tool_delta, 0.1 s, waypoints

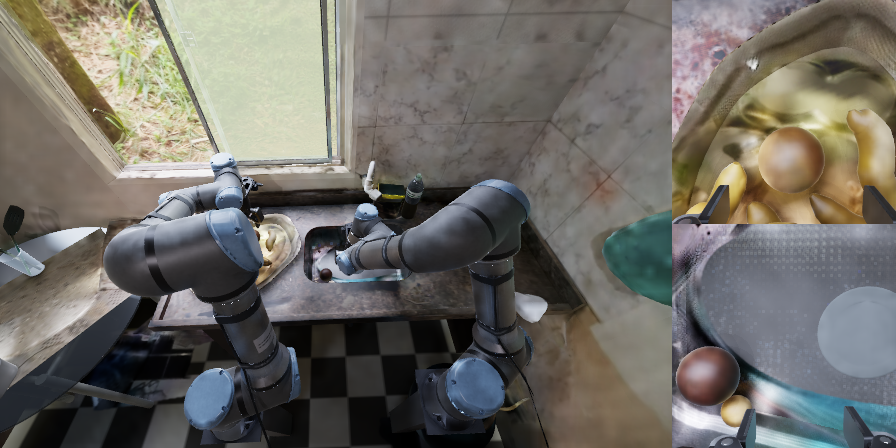R 41 986 583, -19 97 -14, 96 22 15, 63. L -358 824 685, 0 100 0, 97 0 -22, 88. Camera 1060, -1 77 64, 100 1 0

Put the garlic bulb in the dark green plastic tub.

R472441549504495466499 L500500499500501501500
